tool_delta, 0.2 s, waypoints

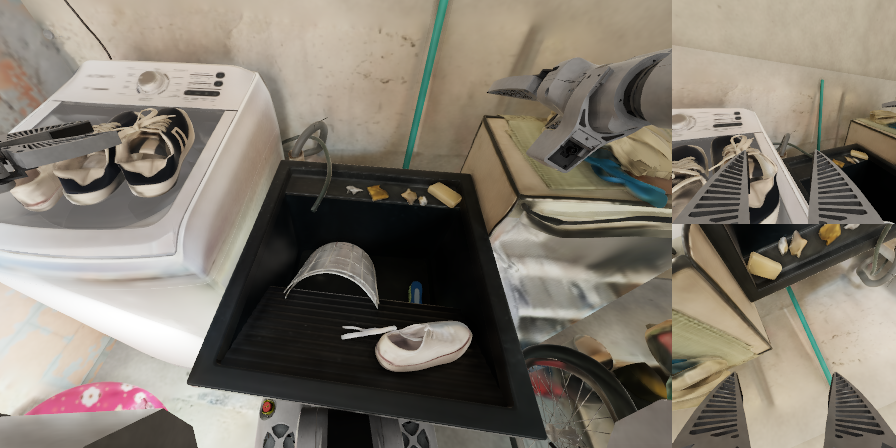R 343 249 487, 8 49 87, -88 -37 30, 119. L -380 235 380, 54 23 81, 84 -11 -53, 80. Base. Head 0 51. Camera 546, 0 77 64, 100 1 0

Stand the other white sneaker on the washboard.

R500500500500500501500 L490482473506498500501 B500500500 E500500
